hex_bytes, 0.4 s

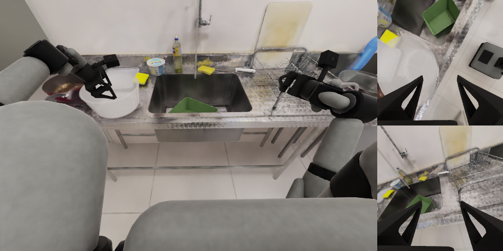R 369 296 499, -1 30 95, 95 29 -8, 83. L -308 334 517, 29 89 36, 47 20 -86, 74. Base. Camera 795, -1 72 69, 100 1 0

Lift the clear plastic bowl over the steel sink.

8008008008008008001578008008008008008002F2866829804
